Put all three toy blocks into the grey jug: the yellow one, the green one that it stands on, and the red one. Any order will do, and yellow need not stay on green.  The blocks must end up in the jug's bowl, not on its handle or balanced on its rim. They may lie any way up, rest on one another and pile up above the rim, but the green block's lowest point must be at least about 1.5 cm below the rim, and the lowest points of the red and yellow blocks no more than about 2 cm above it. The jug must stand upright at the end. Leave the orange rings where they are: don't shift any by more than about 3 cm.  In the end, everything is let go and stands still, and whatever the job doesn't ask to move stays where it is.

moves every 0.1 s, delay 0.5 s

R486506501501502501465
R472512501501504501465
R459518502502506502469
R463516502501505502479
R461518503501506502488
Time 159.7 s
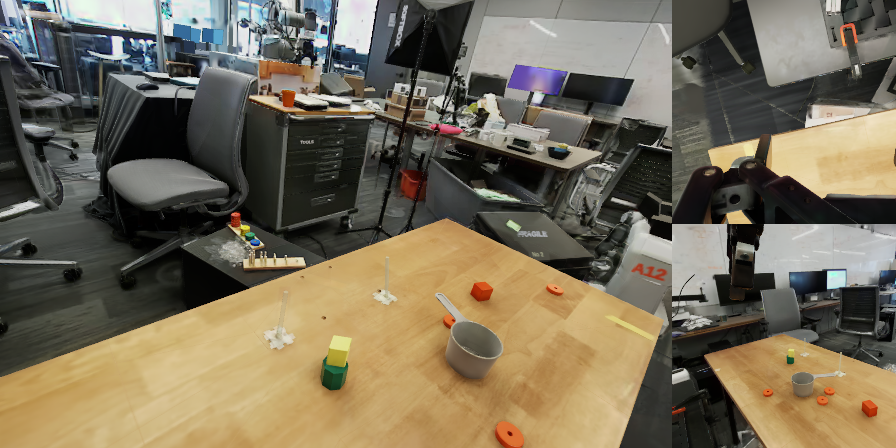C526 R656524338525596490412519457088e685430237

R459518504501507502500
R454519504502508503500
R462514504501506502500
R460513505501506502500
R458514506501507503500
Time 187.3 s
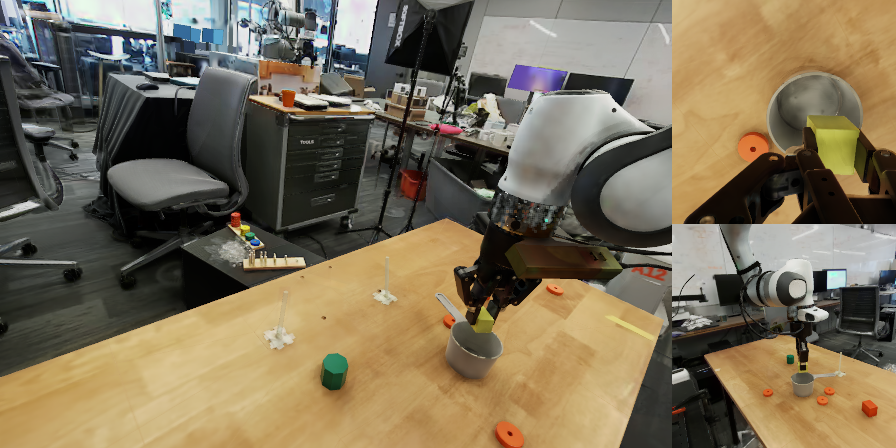C526 R573592357500600500401500485030e637445304

R506523498
R508527497
R508530498
R506527500
R504523501
R502517502
R501513503
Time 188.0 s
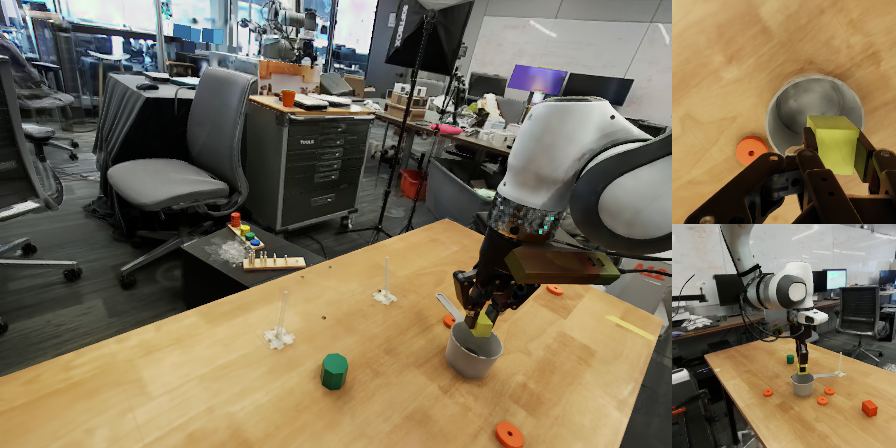C526 R573595356500600500401500485030e636446306

R500511504
R500510504
R499511504
R499511504
R499510504
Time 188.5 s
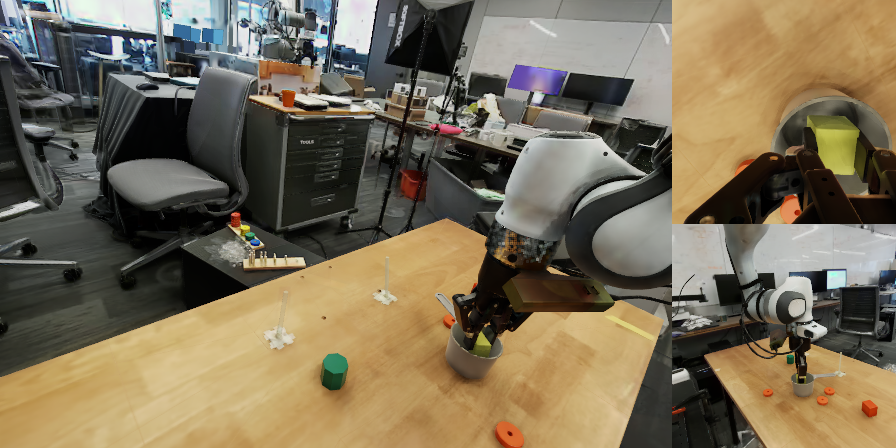C526 R575604355499600499401499484030e634451310

R499508504
R499505504
R499502504
R499501504
R499500504
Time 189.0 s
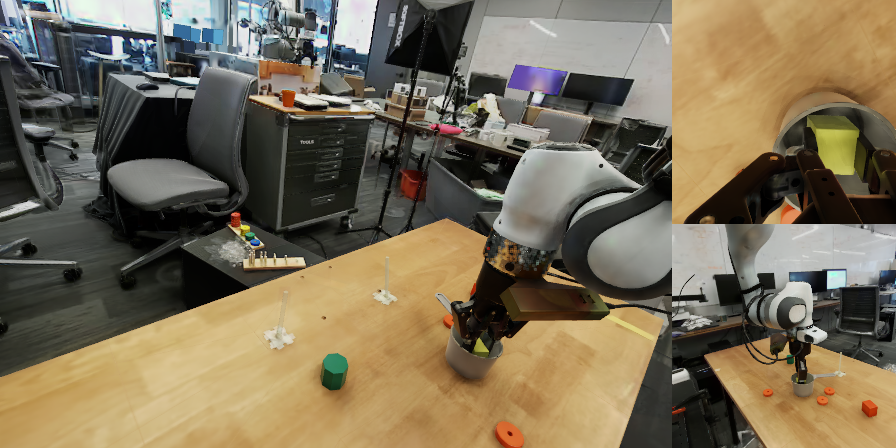C526 R575608355499600498401499484030e632453311

R499501502
hold
hold
hold
hold
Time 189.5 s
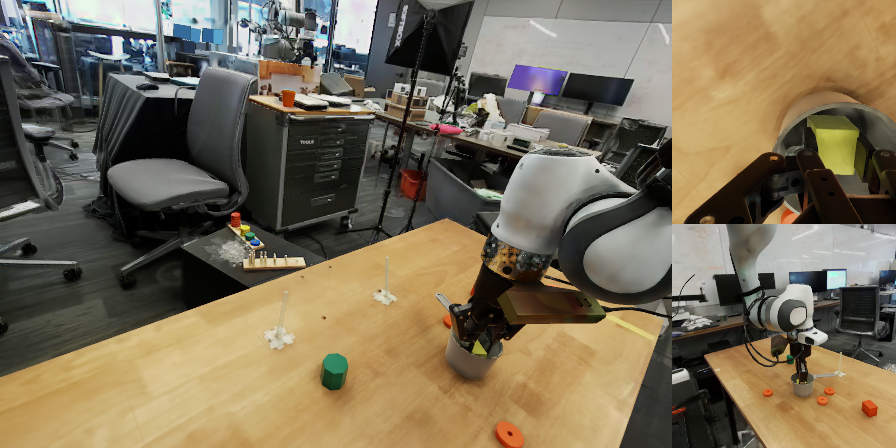C526 R575609356499600499401499484030e632454312

hold
hold
hold
hold
R501499500500499500514
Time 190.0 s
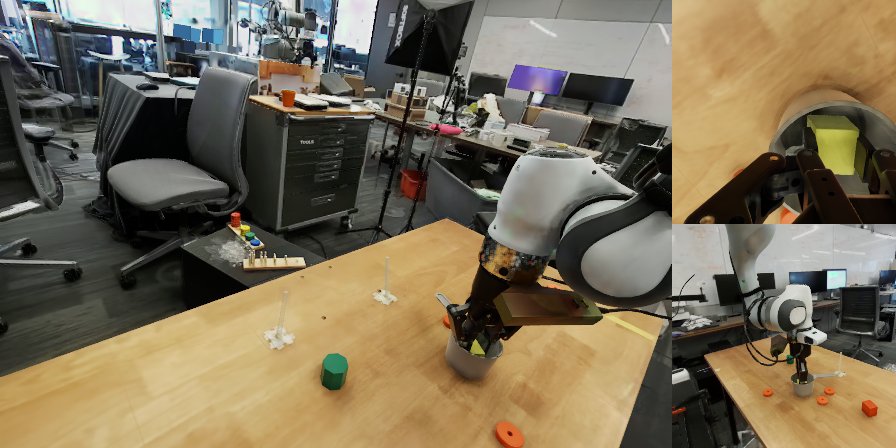C526 R574609356500600500401500486030e630454311

R501499500500499500510
R501499500499500500510
hold
R503477497
R505456495
R501437493
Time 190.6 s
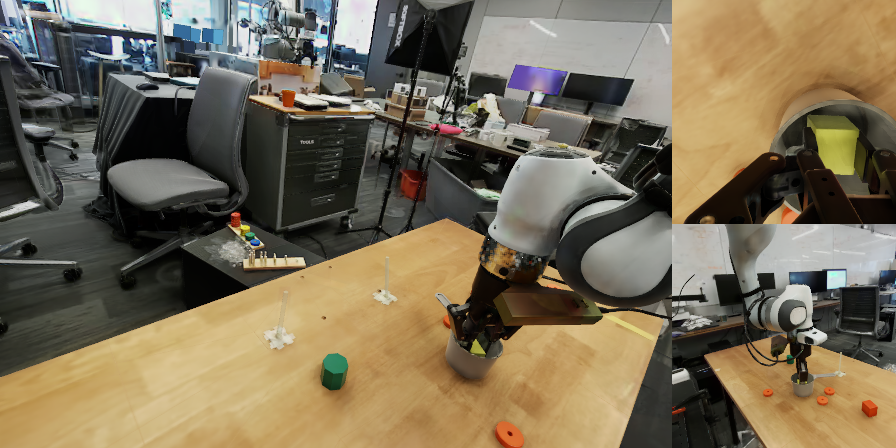C526 R574609356500600500401500485033e630454311

R497424490
R484436484499499500500
R473454480
R465473478
R458489479
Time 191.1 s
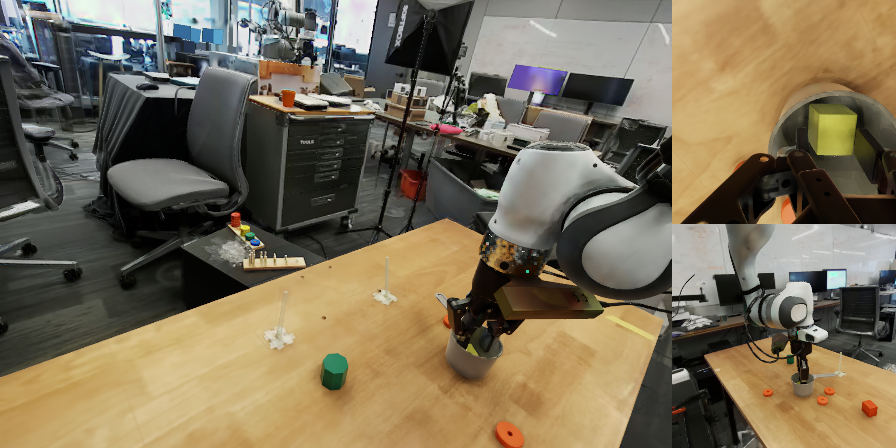C526 R574605357500600501401501485040e632452310

R453497482497501500500
R449501485497501500500
R461504489497501500500
R460505489497501500500
R458505488497501500500
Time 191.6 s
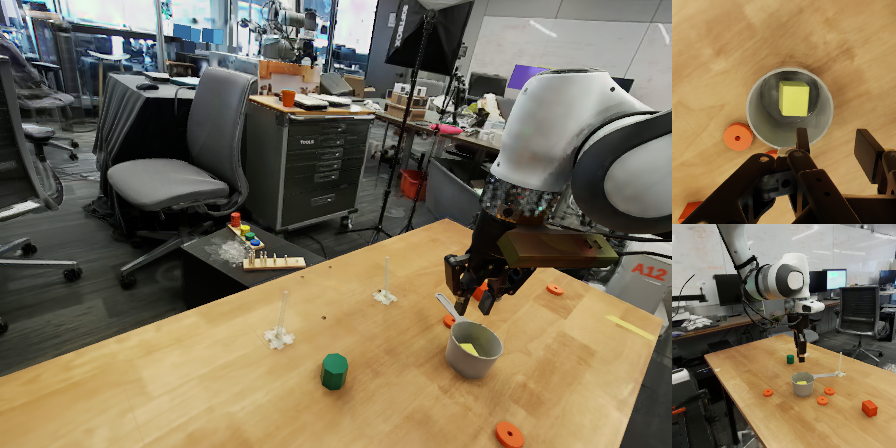C526 R566586355501600502401501483040e636443302

R454503487497501500500
R449503485497501500500
R447503484
R447504485
R447508485
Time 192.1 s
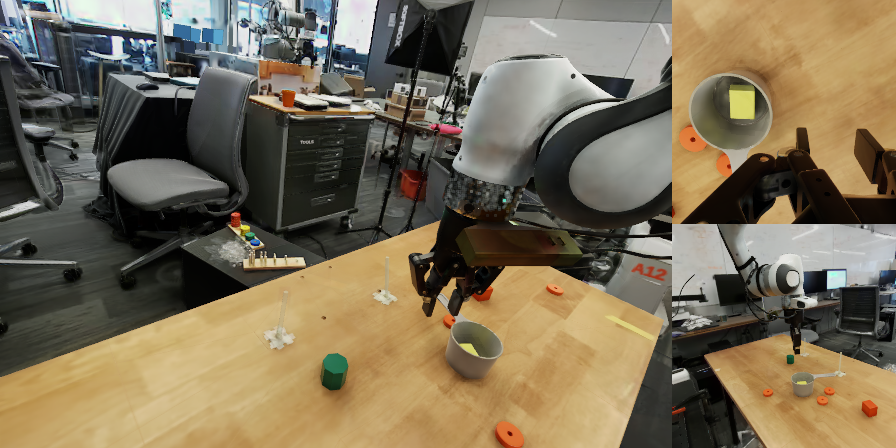C526 R551585351500600502402501482040e630447301

R448511486
R452513486
R462512489
R471516492
R479518494
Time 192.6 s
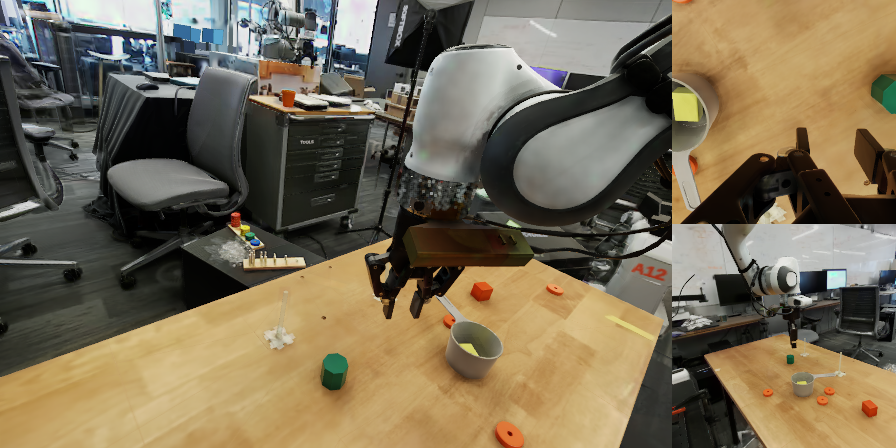C526 R535585347500600502402501482040e622453302

R484519495
R486518495
R488515495
R489512495
R490510495500500499500
